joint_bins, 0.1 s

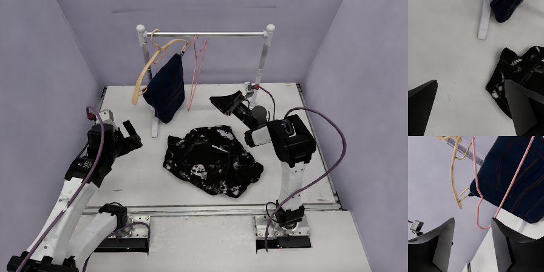R joints 14 118 52 85 -31 76, 445 -55 248, 63 72 27, 50 -12 -86, 50. L joints -11 44 44 -32 -12 -21, 263 281 233, 83 7 -55, 24 -94 24, 93. Camera -164 -16 933, 54 0 -84, -1 -100 -1

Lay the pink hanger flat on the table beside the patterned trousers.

128 129 129 128 128 128 138 128 128 128 128 128 128 255
